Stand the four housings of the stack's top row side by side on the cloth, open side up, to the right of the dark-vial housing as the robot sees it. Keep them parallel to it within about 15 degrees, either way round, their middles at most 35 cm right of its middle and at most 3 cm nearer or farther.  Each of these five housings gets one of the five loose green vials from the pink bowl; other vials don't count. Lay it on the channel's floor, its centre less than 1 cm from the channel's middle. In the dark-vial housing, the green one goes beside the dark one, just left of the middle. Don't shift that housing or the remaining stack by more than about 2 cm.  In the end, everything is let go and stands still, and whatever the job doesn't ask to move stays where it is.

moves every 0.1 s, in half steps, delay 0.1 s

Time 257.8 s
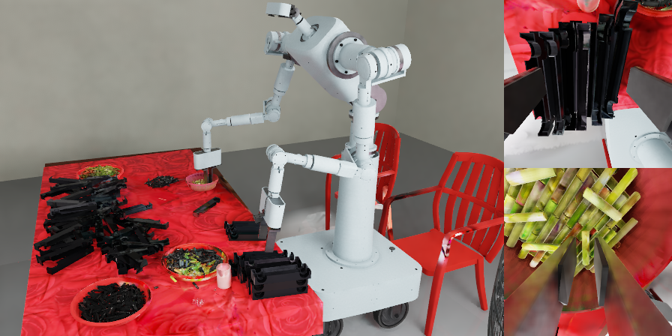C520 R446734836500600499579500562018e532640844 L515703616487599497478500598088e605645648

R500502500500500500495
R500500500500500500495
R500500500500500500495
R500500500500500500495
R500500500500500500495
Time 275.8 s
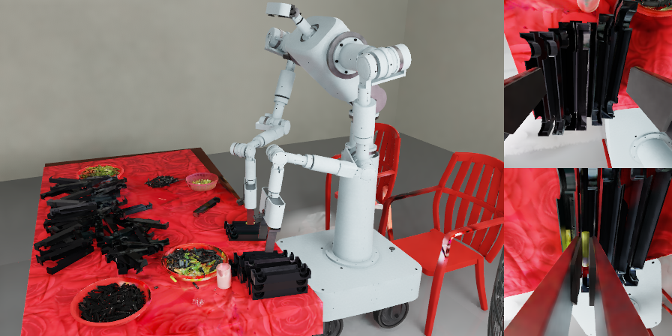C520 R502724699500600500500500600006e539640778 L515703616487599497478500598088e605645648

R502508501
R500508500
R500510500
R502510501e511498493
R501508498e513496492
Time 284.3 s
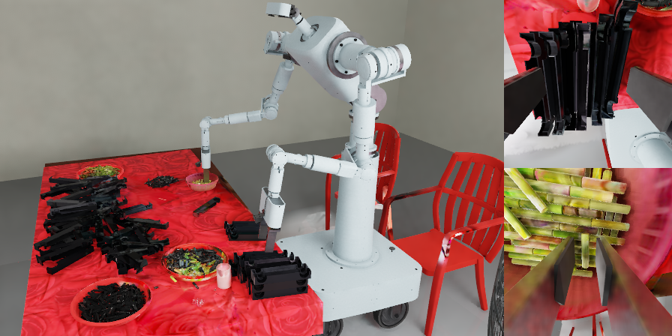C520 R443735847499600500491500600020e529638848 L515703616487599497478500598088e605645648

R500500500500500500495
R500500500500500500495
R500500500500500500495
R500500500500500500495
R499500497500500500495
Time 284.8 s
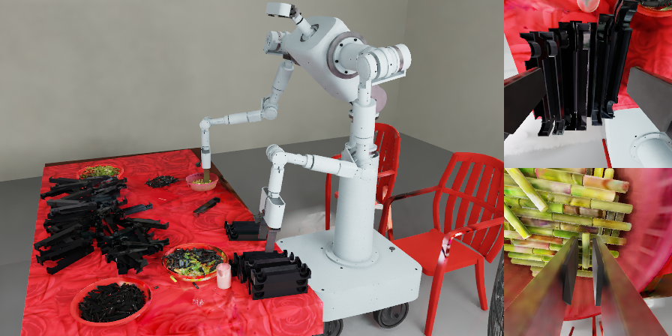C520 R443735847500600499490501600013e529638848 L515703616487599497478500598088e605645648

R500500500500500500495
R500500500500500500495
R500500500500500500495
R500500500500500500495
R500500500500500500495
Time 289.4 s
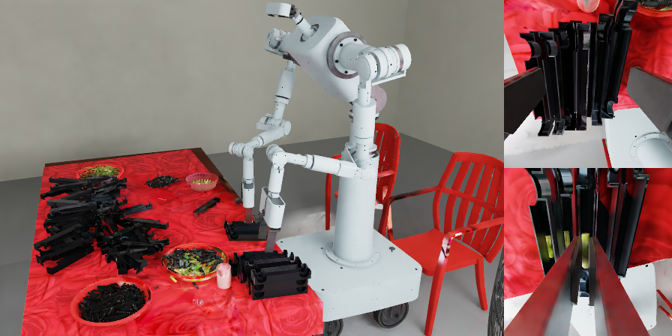C520 R500726706500600499499501600006e540642784 L515703616487599497478500598088e605645648

R500508500
R500508500e512496490
R500508500500502500500e512496490
R504508499
R502508501
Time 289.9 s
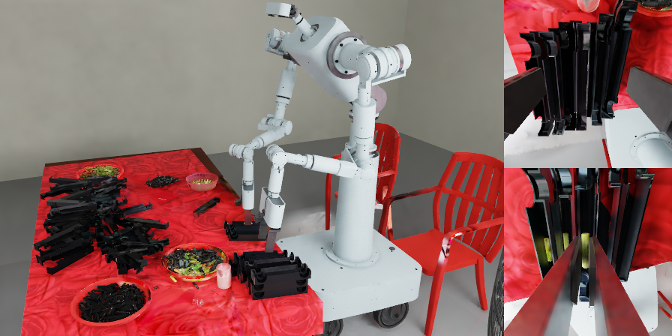C520 R499728706499600499499501600006e541641783 L515703616487599497478500598088e605645648

R500508500
R500508500
R500508500
R501506498
R500506500
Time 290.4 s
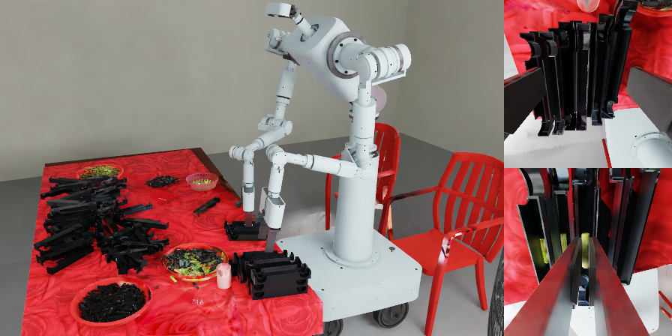C520 R500730706499600500499500600006e541641783 L515703616487599497478500598088e605645648

R500508500
R500504500501502498514
R500500500501502498511
hold
hold
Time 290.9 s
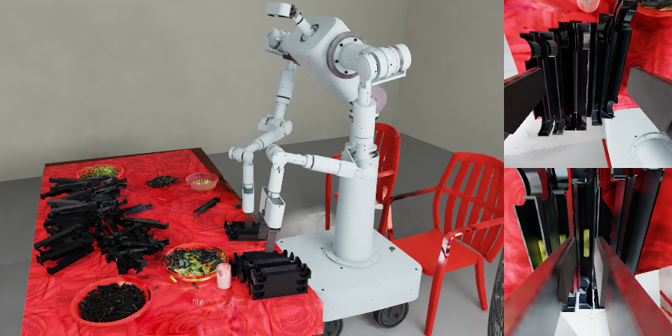C520 R499731706500600500500500600018e541641783 L515703616487599497478500598088e605645648

hold
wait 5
R489488513500498500500e497502508
R464458547501494496500e489506524
R436420588503488491500e479510541
R424394617502484490500e475512553
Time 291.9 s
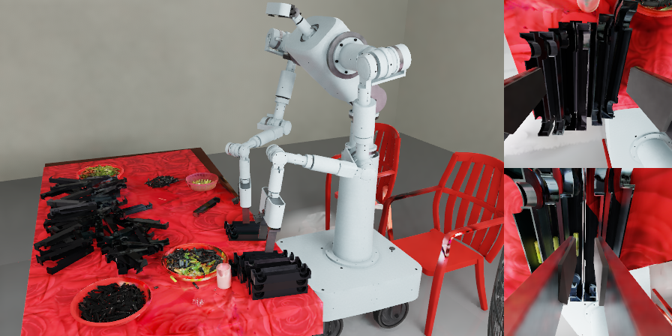C520 R495725713503600501496499600018e539642786 L515703616487599497478500598088e605645648

R429386627501484492500e475512559
R445400616499486496500e477508553
R467434575499490497500e485506535
R487474531e495502513
R496496505
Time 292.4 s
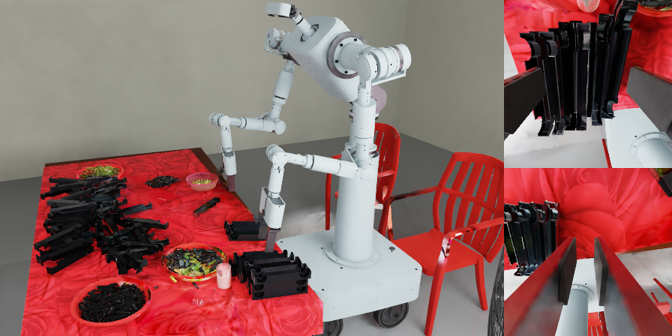C520 R481702739509600502484499599018e534644797 L515703616487599497478500598088e605645648

hold
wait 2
R498502506e501500504
R486512521500496500500e498502512
R475526540499492497500e494502523
R463538561499490497500e492504535
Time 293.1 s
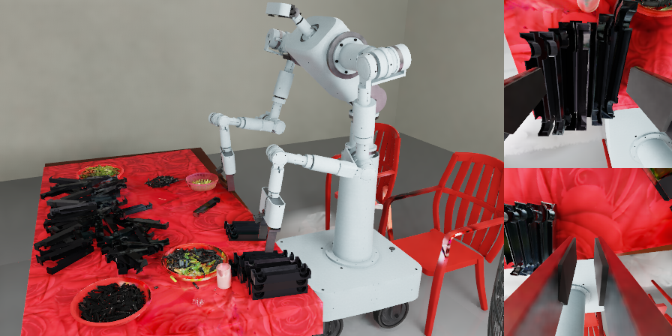C520 R479703742509600502481500598018e533644799 L515703616487599497478500598088e605645648

R452544580499486497500e488504545
R445548599499484497500e485502554
R437550615498484499500e485502560
R432550629496484499500e483498564
R431544639496482501500e482496568
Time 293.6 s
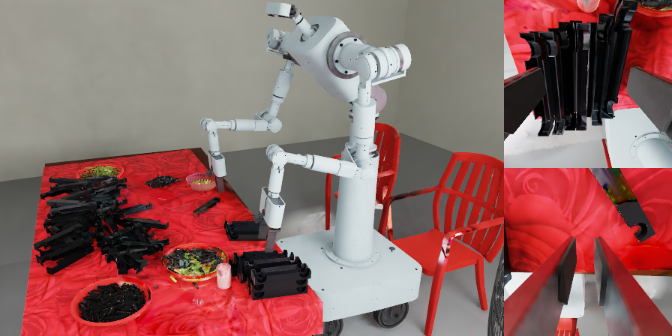C520 R465715766510599501466502594018e530645812 L515703616487599497478500598088e605645648

R431538645497482503500e483494570
R433530650498484506500e483490570
R436522649498484506500e484488569
R439514644500484506500e486486563
R444506633499486508500e488486557
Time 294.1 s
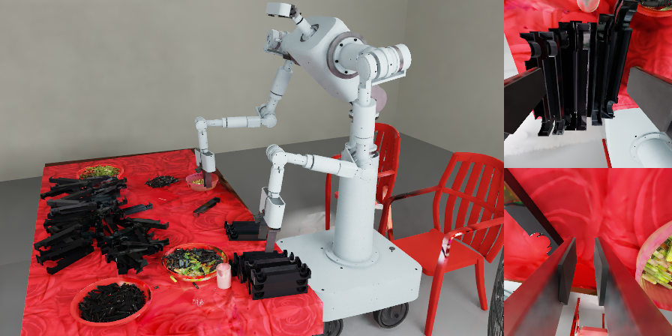C520 R447723803506600500450503586018e526643829 L515703616487599497478500598088e605645648

R453500617499488508500e492486552
R463498597502490507500e493488542
R472496573502494505500e494490530
R484496543501496504500e498494518
R494498517e502498507
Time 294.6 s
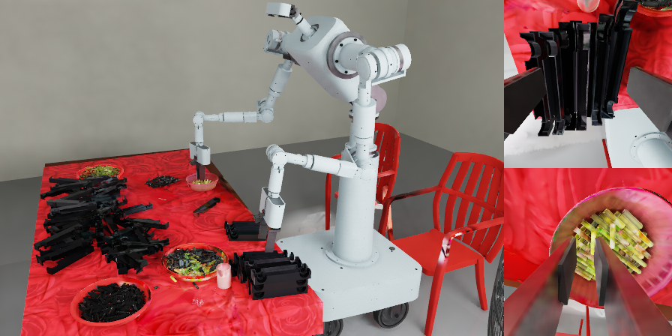C520 R437723828500600500442500581018e523640840 L515703616487599497478500598088e605645648

hold
hold
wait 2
R500508500
R502518501
R502512501
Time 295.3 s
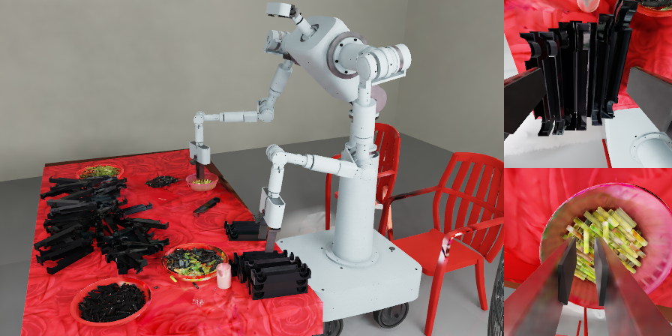C520 R436724830499600500441499581018e524640841 L515703616487599497478500598088e605645648

R500510500499502497500
R500514500
R500512500
R500512500
R500512500
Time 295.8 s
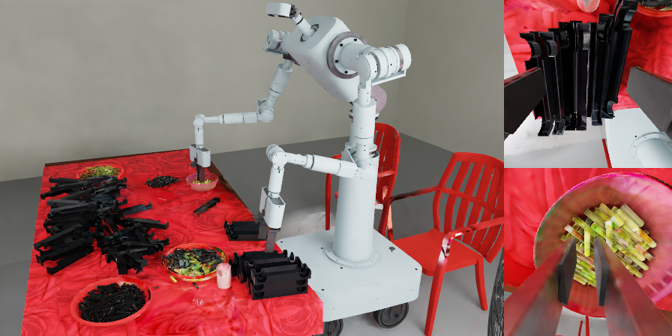C520 R437728830500600500442500581018e523640840 L515703616487599497478500598088e605645648

R502512501
R500508500
R500508500
R500508500
R502508501
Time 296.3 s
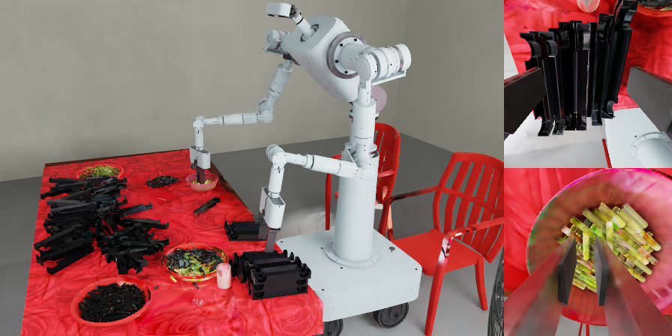C520 R437730830500600499442501582018e523640840 L515703616487599497478500598088e605645648

R500508500
R500508500
R500508500
R500508500
R500508500
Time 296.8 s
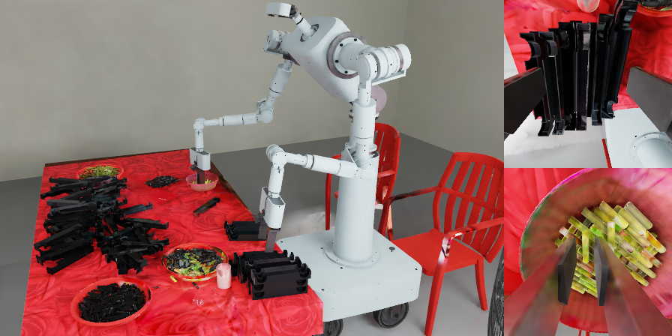C520 R437732830500600499442501582018e523640839 L515703616487599497478500598088e605645648

R500508500
R501508498
R501504498
R502504501
R502506501
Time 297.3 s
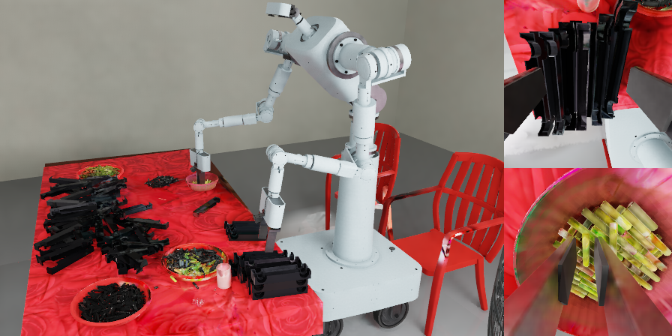C520 R437734830500600499442501582018e522640839 L515703616487599497478500598088e605645648

R500504500500500500495
R500502500500500500495
R500500500500500500495
R500500500500500500495
R500500500500500500495
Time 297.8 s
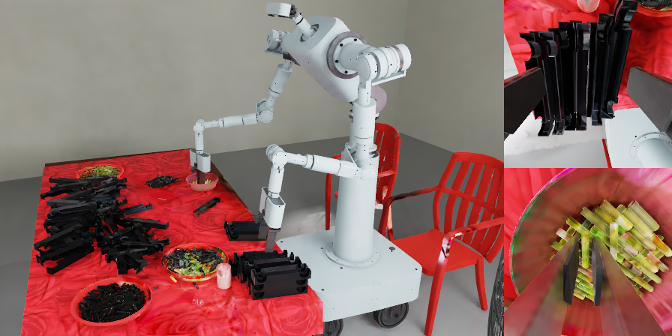C520 R437734830500600499442501582012e522640839 L515703616487599497478500598088e605645648

R500500500500500500495
R500500500500500500495
R500500500500500500495
R500500500500500500495
R500500500500500500495
R500500500500500500507
hold
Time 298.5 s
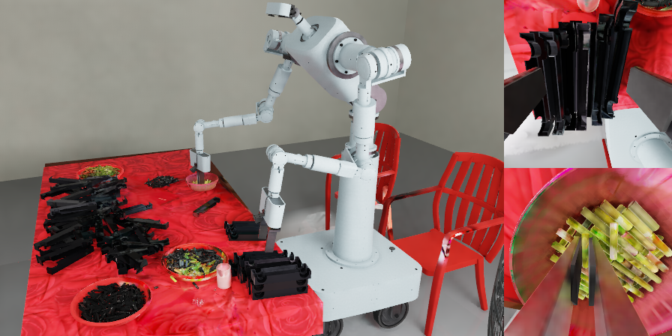C520 R437734830500600499442501582006e522640839 L515703616487599497478500598088e605645648

hold
hold
hold
R501486492e500500500
R506448472499504497500e504502499
R515408452499508496500e508502496
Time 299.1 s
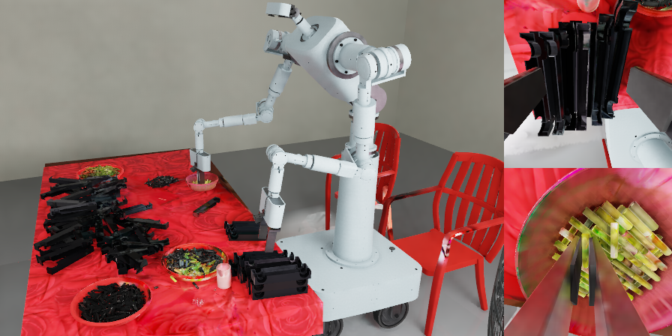C520 R437732829501600500443501582007e523640839 L515703616487599497478500598088e605645648

R523390447501508496500e510504497
R528398453503506499500e510502497
R522432470e507502498
R509474486e503500499
R501496496
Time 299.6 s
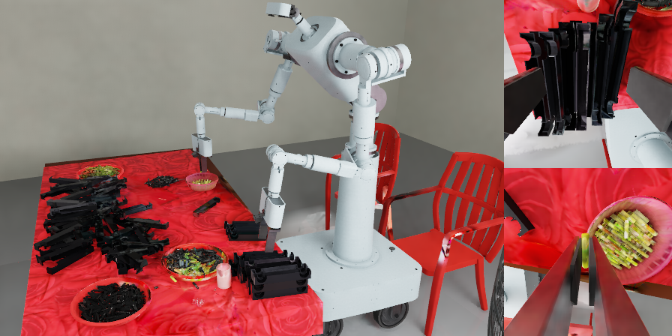C520 R442709818503600500447501585007e524641838 L515703616487599497478500598088e605645648

hold
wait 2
R505504493501502498500e499500496
R513514475501506496500e503504486
R525528449501510496500e508508471
R539542423501512496500e517512459
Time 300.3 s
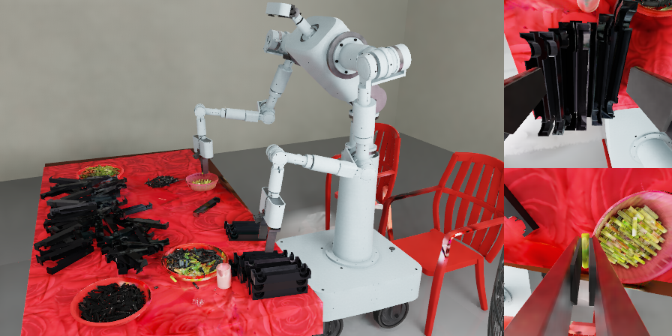C520 R445711814505600501450502587007e525641836 L515703616487599497478500598088e605645648

R551550399502516494500e521514448
R562552382503518492500e522514438
R570552366504518495500e525512430
R579548352505520498500e532510424
R586540344503520497500e533508420
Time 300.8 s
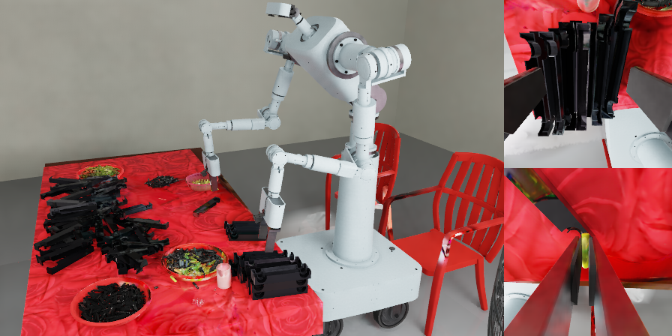C520 R460724785509600503466500594006e531645821 L515703616487599497478500598088e605645648

R588530338502520501500e536504419
R589520336503520503500e537500420
R589510341501518504500e535496421
R583500347500516506500e535492426
R579492358499514508500e533490431
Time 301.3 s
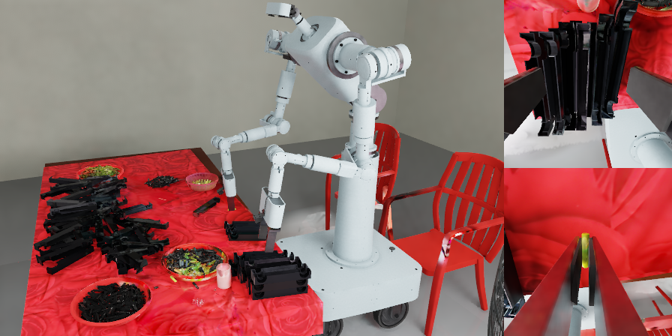C520 R482731744507600504486497599006e540645801 L515703616487599497478500598088e605645648

R572484371497512509500e532488441
R563482391495512507500e527488450
R549482411495510507500e521488459
R536484434496506505500e517492470
R522490461e509494482
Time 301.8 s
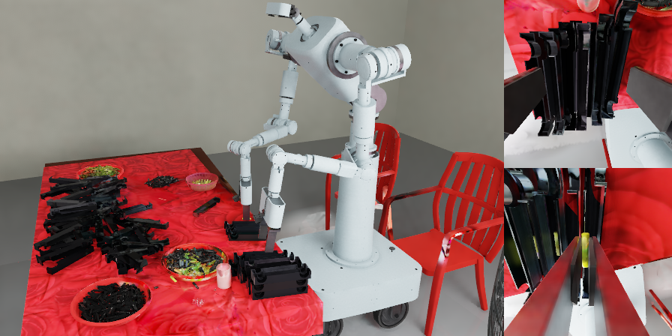C520 R498727715501600500498500600006e547642788 L515703616487599497478500598088e605645648

R507496486e503498492
hold
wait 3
R499504502499502502500
R497508501
R497508501
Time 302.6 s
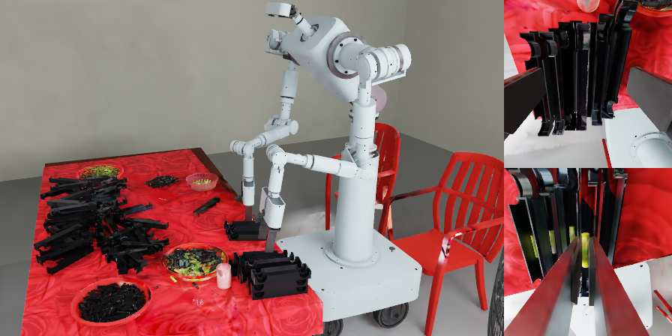C520 R500726712499600499499501600006e548642785 L515703616487599497478500598088e605645648

R497508501
R497508501
R497504501
R498504499e488502504
R498508499e487502506
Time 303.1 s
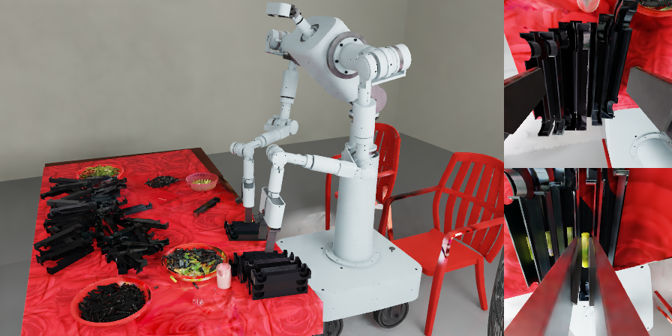C520 R499728712499600499499501600006e548642786 L515703616487599497478500598088e605645648

R497508501
R500508500
R500508500
R499506502
R500506500
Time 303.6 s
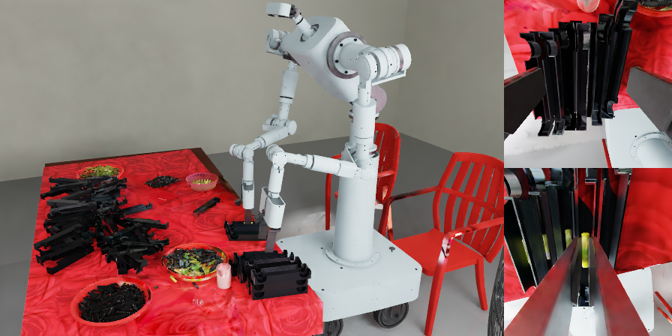C520 R499730712499600499499501600006e546642786 L515703616487599497478500598088e605645648

R500508500
R500504500500500500514
R500500500500500500510
hold
hold
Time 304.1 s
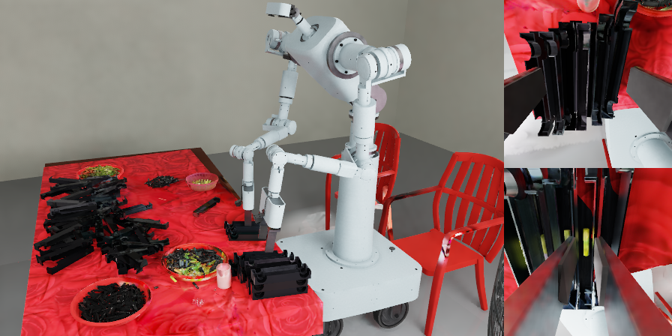C520 R499731712499600500499500600018e546642786 L515703616487599497478500598088e605645648

hold
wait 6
R493492508e497500503
R471468532503494497500e487504512
R448440562504490495500e477506523
R430414583504488495500e471508534
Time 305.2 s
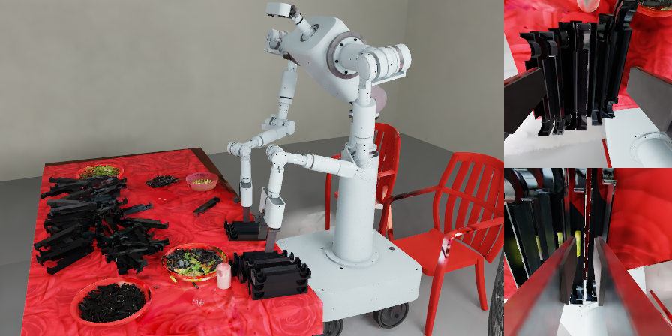C520 R496727717501600501495499600017e544643788 L515703616487599497478500598088e605645648

R429398602505484493500e466508541
R435392604502484494500e464508542
R448400598499484496500e468506542
R464418581499486497500e475504534
R480448550500492500500e484502520
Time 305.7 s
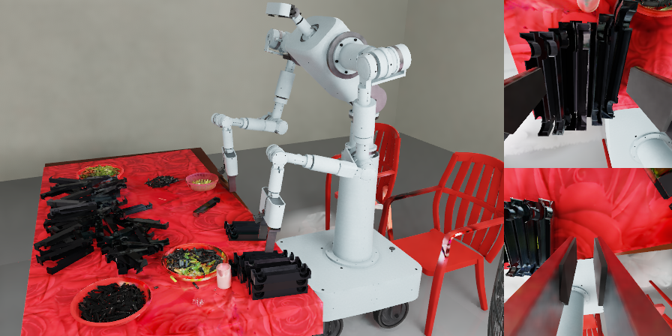C520 R481701743507600504480497598017e536644797 L515703616487599497478500598088e605645648

R491480520e493500508
R497496503
hold
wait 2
R496504505e497500501
R485514518501496498500e494500511
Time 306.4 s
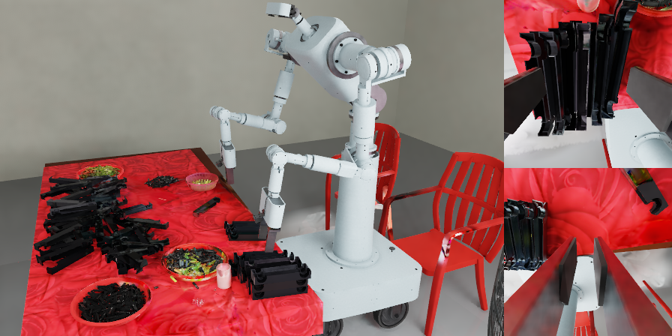C520 R479696747506600504478497598017e534645801 L515703616487599497478500598088e605645648

R471528539501490496500e488502521
R457540559499486496500e483502534
R446550578499484497500e482502544
R438556595499482497500e479500552
R433556610497480497500e475498559
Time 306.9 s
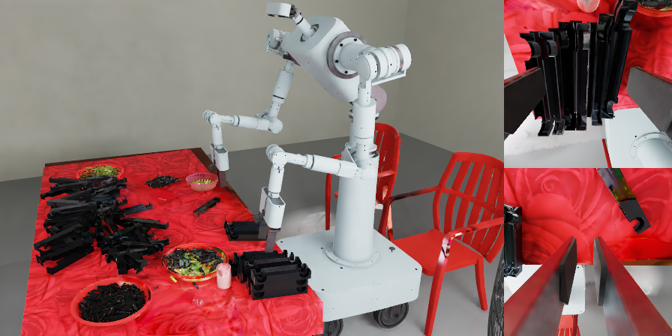C520 R468706761508600504466499594017e530645808 L515703616487599497478500598088e605645648

R426554622497480497500e471496562
R424552634498480499500e471492564
R424546640496480501500e474490567
R427536644495480502500e474488567
R429528644496482505500e476486566
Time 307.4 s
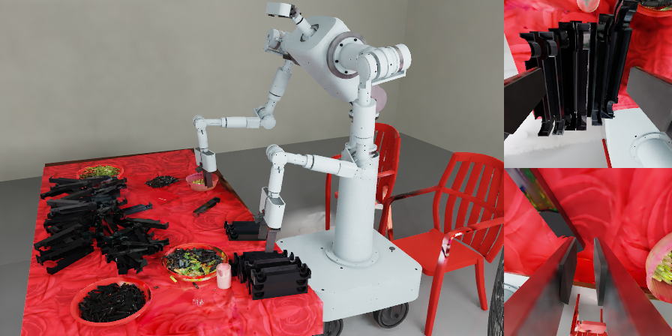C520 R449719794508600502447502584017e524643824 L515703616487599497478500598088e605645648

R435520640497484508500e478484562
R443512628497486508500e482484557
R450506614498488506500e482484549
R460502594498490506500e486486540
R472500571500494506500e494490530
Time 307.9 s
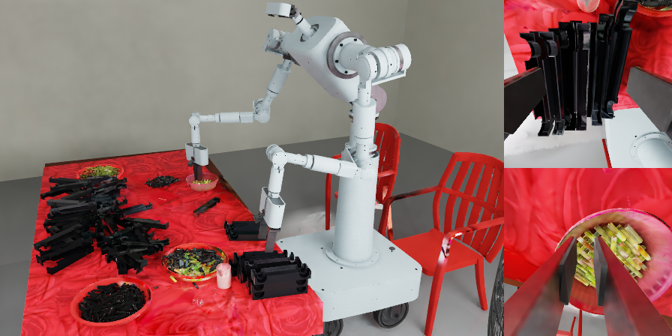C520 R433723826502600500434501575017e518639838 L515703616487599497478500598088e605645648

R485498541e496494518
R496500516e498498506
hold
hold
hold
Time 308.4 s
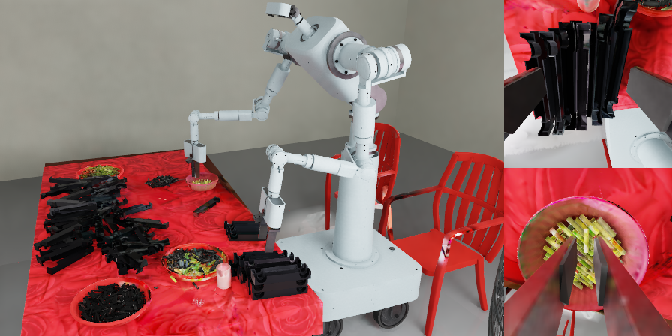C520 R430723834499600500433500574017e517638842 L515703616487599497478500598088e605645648

hold
R500508500500500500505
R500516500500500500505
R502512501
R502512501
R500516500
R502514501500502500500
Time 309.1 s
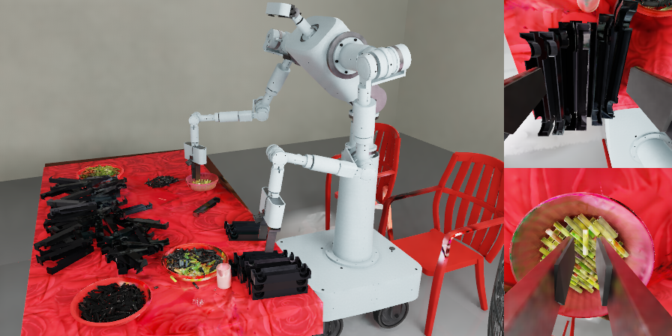C520 R430726834499600500433500574021e517638841 L515703616487599497478500598088e605645648

R502512501
R500512500
R500512500
R500508500
R500508500500502500500
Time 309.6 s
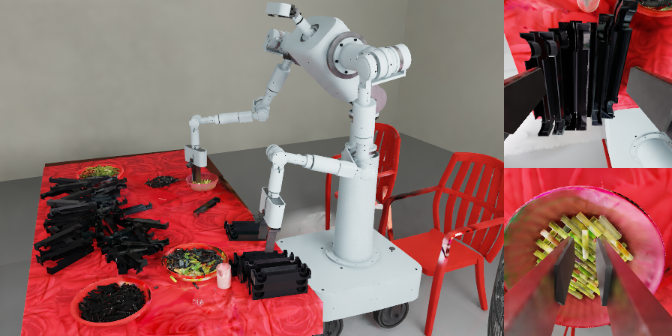C520 R430729834499600500434500575021e517638841 L515703616487599497478500598088e605645648

R500508500
R501508498
R501508498
R500508500
R500508500
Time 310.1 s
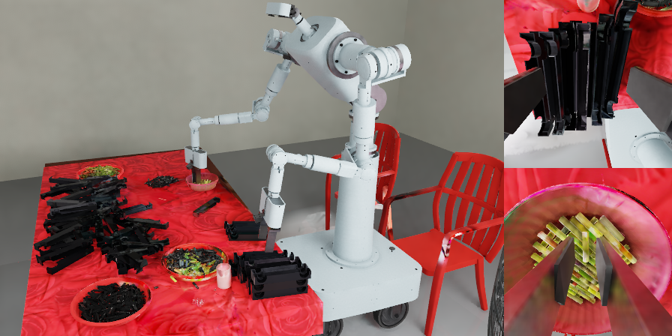C520 R430731834499600500434500575021e517639840 L515703616487599497478500598088e605645648

R500508500
R500508500
R500508500
R502508501
R502506501
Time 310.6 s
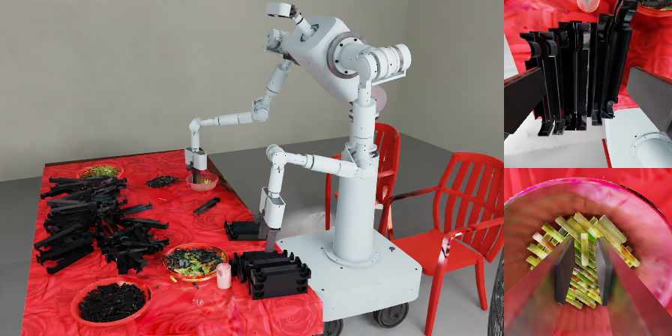C520 R430733834499600500435500576021e517639840 L515703616487599497478500598088e605645648

R501506498
R500506500
R500504500498502499495
R500500500500502500495
R500500500500500500495
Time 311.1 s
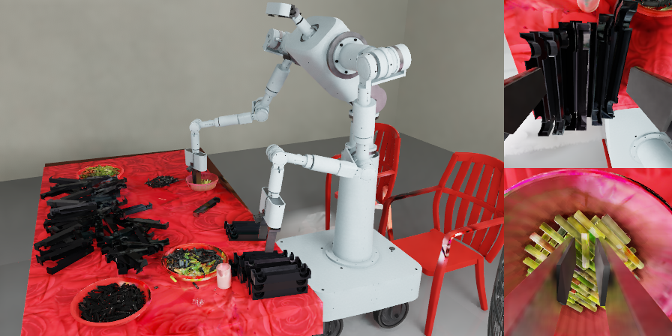C520 R431735834500600500435500576019e517639839 L515703616487599497478500598088e605645648

R500500500500500500495
R500500500500500500495
R501500498500500500495
R500500500500500500495
R500500500500500500495
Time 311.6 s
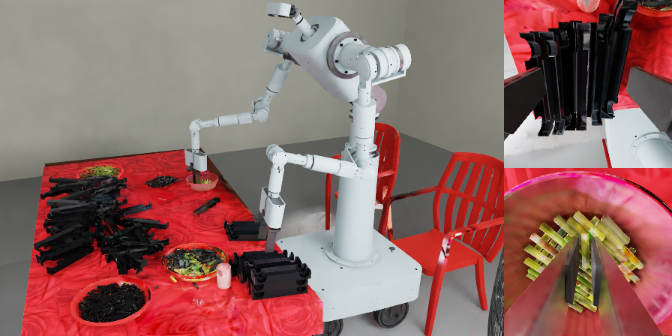C520 R431735834500600500435500576011e517639839 L515703616487599497478500598088e605645648

R500500500500500500495
R500500500500500500495
R500500500500500500495
R500500500500500500495
R500500500500500500507
hold
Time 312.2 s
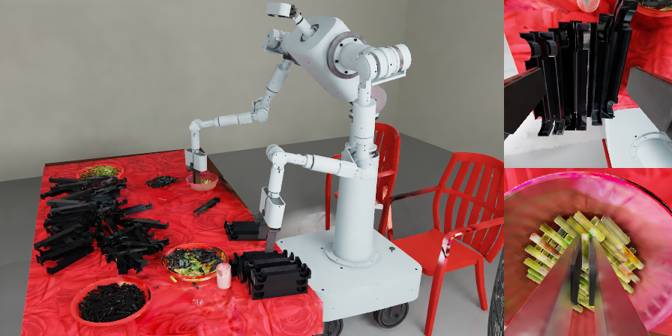C520 R431735834500600500435500576006e517639839 L515703616487599497478500598088e605645648

hold
hold
hold
R501486492e500500500
R505448474501504498500e504502499
R512408455501508496500e508502501
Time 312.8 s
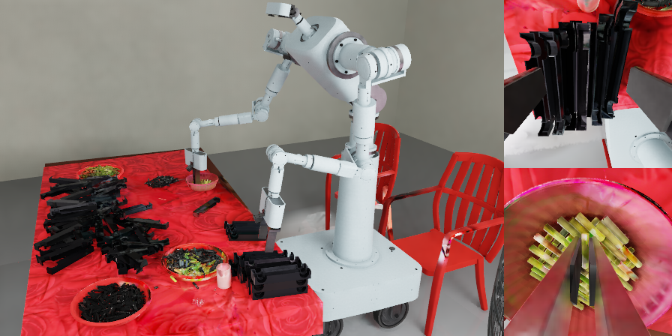C520 R431732833500600500436500576007e517639839 L515703616487599497478500598088e605645648

R521390448501508496500e512502502
R527398454503506499500e513504500
R522432470e510502502
R509474486e504500501
R501496498
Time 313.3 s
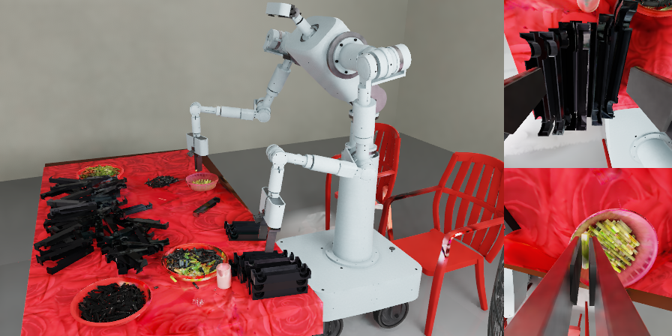C520 R436709822502600501440500580007e519639839 L515703616487599497478500598088e605645648

hold
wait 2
R504502495501502498500e499500496
R509510480501506498500e502504490
R518522462501508498500e509508482
R531530443501510496500e514510473
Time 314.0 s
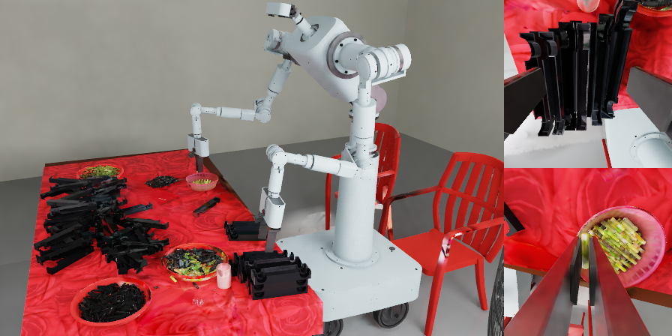C520 R438711819503600501442501582007e520640838 L515703616487599497478500598088e605645648

R542538426502514494500e517512466
R550542409504516495500e520514456
R557544395503518497500e524514451
R563542385503518497500e528514446
R571540379503518497500e527512442
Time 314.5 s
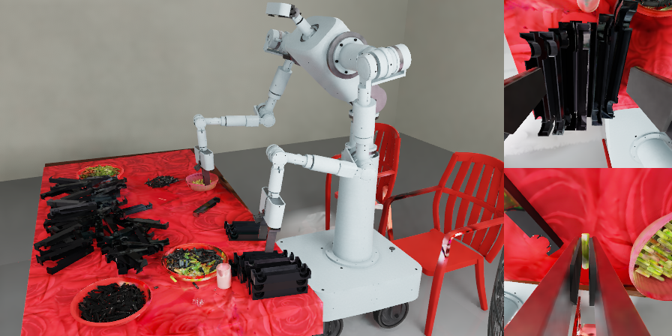C520 R449721797507600503456500590007e525643828 L515703616487599497478500598088e605645648

R575536370503520499500e530510441
R579530365502520501500e531508439
R581522363502520501500e533506438
R583514364501520503500e533504438
R582506368501518504500e534502440
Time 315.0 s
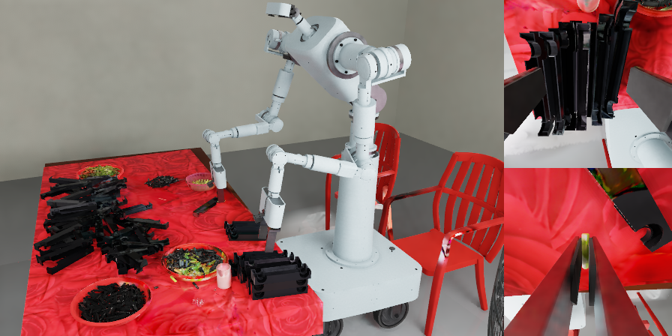C520 R469729763507600504475498597007e533645812 L515703616487599497478500598088e605645648

R580500374500518506500e533498444
R575496380498518506500e530496447
R569490391496514505500e528496453
R561486403496512505500e526494458
R553486417496512505500e522494463
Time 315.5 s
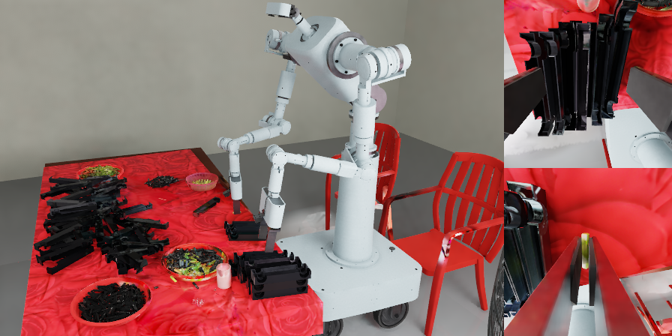C520 R488728732503600502492498600007e541645799 L515703616487599497478500598088e605645648

R543488433496510505500e518494473
R530490451497506503500e514496479
R518492473e509498488
R508496490e504500495
hold
